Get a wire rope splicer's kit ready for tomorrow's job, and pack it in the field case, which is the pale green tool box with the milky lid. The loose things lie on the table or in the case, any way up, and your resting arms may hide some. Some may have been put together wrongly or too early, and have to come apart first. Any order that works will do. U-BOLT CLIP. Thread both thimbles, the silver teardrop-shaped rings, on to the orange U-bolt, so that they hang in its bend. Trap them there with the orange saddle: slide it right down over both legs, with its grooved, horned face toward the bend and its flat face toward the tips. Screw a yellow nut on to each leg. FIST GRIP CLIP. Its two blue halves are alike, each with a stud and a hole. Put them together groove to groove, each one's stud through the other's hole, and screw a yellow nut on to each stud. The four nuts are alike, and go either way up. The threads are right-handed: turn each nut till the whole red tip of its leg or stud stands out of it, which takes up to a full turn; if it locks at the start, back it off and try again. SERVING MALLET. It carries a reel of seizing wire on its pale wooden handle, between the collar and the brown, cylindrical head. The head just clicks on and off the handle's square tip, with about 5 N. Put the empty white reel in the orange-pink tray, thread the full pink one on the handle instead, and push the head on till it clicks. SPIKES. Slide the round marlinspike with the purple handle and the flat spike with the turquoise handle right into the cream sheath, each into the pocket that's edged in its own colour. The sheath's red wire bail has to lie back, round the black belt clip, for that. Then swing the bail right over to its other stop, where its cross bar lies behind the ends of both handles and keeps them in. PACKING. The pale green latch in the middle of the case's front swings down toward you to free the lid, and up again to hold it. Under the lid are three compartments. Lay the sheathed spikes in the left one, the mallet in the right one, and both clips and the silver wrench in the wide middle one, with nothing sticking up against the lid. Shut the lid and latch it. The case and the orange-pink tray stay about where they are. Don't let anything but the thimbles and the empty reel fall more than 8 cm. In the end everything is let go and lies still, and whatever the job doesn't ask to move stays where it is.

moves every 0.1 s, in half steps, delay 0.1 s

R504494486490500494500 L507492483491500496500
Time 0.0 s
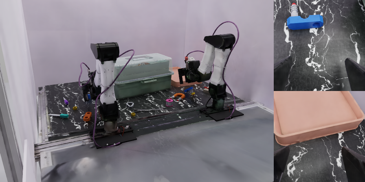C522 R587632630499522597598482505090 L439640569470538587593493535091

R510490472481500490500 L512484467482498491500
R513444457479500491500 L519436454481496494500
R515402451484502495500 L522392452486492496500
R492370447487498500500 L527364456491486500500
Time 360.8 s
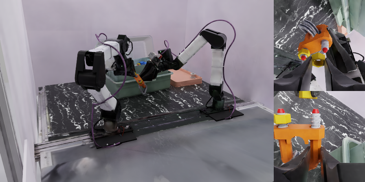C522 R501609559415515450449452572017 L494598546511575565495435576022

R503510494494496494490 L500496500
R501506497
L502496499
L502496499
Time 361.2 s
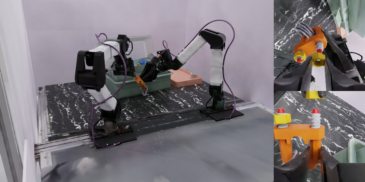C522 R502610558416516448446456572017 L494598547510575566495435575022

L502496499
L502496499
L502496499
L502496499
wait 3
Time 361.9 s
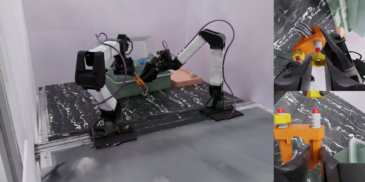C522 R502610558416516448446456572017 L494597547511574566495434575022

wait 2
L508512507498504496490
L515522515495506496490
L513528516495506496490
L512528514496506497490
L504520507500502500490
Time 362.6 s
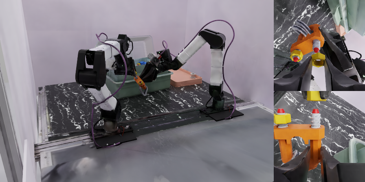C522 R502610558416516448446456572017 L496598549513575565495435576022

L496510500504500500490
L495504498
L495506496
L496512497
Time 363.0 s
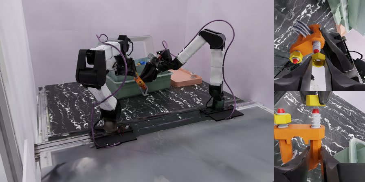C522 R502610558416516448446456572017 L496597548514574566495434575022

L497516499
L497518499
L497516499
L504520507
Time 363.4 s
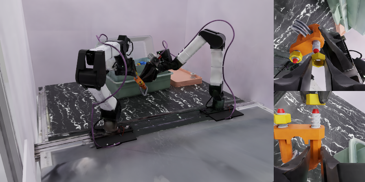C522 R502610558416516448446456572017 L496599548514574566495434575022

L509518518
L515518519500502500490
L517518518
L515516515500504500490
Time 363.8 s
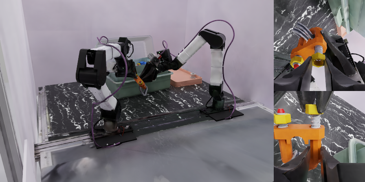C522 R502610559416516448447456572017 L496601550513574566495434575022

R501496497 L517518511
R500494496 L516516509502514508490
R501494493 L514512506506522515490
R500492491 L513510507513542534490
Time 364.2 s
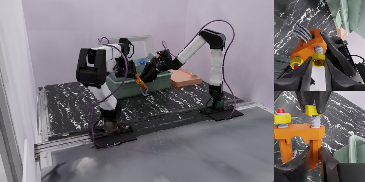C522 R502611559415517449447457573017 L496602551512573567498433574022

R501492493 L514508509521556548490
R501492493 L516506509529580568490
R499492494 L521504509539598581490
R499492494 L524502510543608590490
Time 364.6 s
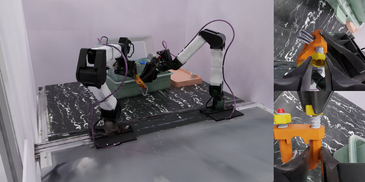C522 R502611559415517449447457573017 L496601551511569572537430561022

R499492494 L526502511545612594490
R499492494 L529502512545612594490
R499494494 L529502512545612594490
R499494494 L530504509544612592490
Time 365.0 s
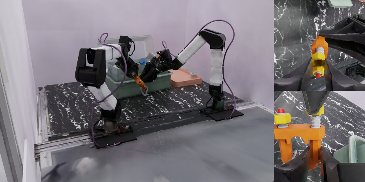C522 R502611559416516448447456573017 L497600552519560578585450518022

L525506505543612595490
L525508505543612595490
L527510504544612596490
L525514500543612595490
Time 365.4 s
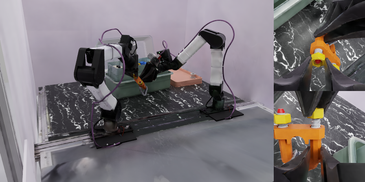C522 R502611559416516448447456573017 L499600552529556577596489473022

L526516498542612596490
L525514496543614595490
L525512496543614595490
L526510493543614595490
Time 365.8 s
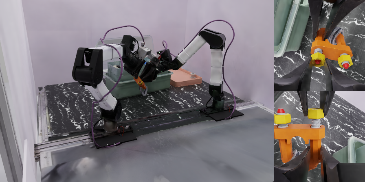C522 R502610559416516449447456573017 L500600551540558571559543432022

L525508491545614594490
L525506491544612592490
L525504491543612590490
L523506492538600580490
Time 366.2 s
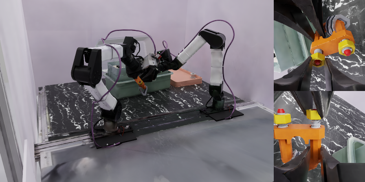C522 R502610559416516449448455573017 L500601551544564562496571430022

L523504492533590571490
L522502495524566549490
L520500496514546531490
L512502498508524514490
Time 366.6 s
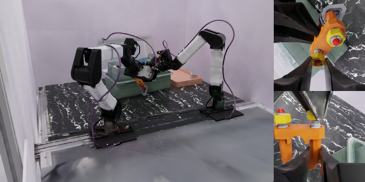C522 R502610559416516448447455572017 L500602550543570557454571447022

L504506500502510504490
L503506501
L505508502
L509508500
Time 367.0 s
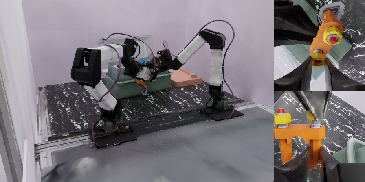C522 R502610559416515448447455572017 L500602550543570556450571450022

L509508500
L507508501
L507508501
L509508500
L507506501
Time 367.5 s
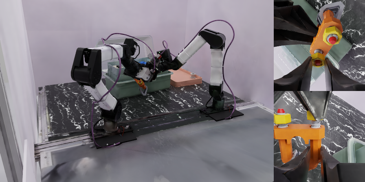C522 R502610559416516448447456572017 L500602550544570556450571450022

L507504501
L507500501
L507500501
L506500499
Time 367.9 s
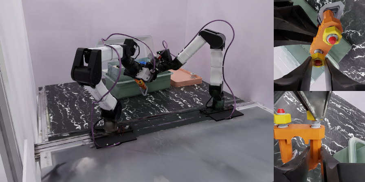C522 R502611559416516448447457573017 L500603550544570556451571450022

L506500499
L504498500
L504498500
L504498500
L504498500
L504498500
L504498500
L506492499488476473490
L507488496476450447490
L504484498466420419490
L497480499457400403490
L495480503454392393490
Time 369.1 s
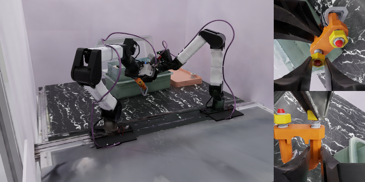C522 R502611559416516448447457573017 L500602550546565560485572433022

L495484503451388390490
L493484504451386390490
L493486504451386390490
L490486503451386390490
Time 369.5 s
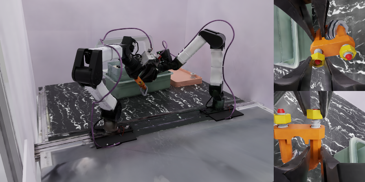C522 R502611558416516448446457573017 L500601551544558569552546428022

L490486503451384390490
L488490502449384391490
L487492500450382393490
L486494499448382394490
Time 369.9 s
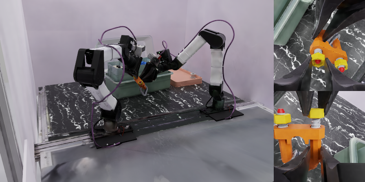C522 R502611558416516448446457572017 L499600551534555576592496461022

L484498495448382394490
L483498493448382394490
L482500491448382394490
L483502489448380394490
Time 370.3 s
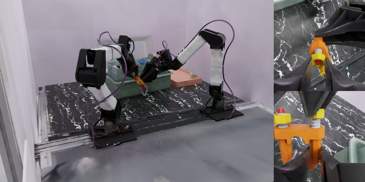C522 R502610558416516448446456572017 L497600552522559577584448515022

L483502489446380395490
L484500488451390404490
R501504506 L481500490456398413490
R501504506 L492516498477456469490
